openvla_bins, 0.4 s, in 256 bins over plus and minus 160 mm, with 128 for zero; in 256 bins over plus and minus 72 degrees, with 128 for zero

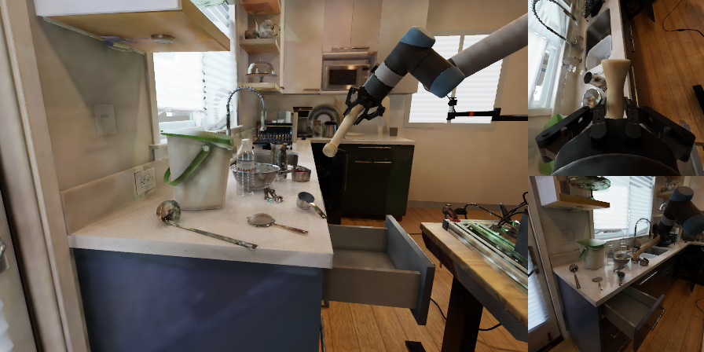R 302 -202 931, -39 57 73, 80 60 -4, 34. Camera 294, 0 -97 -23

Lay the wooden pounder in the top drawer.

156 193 74 109 173 124 0
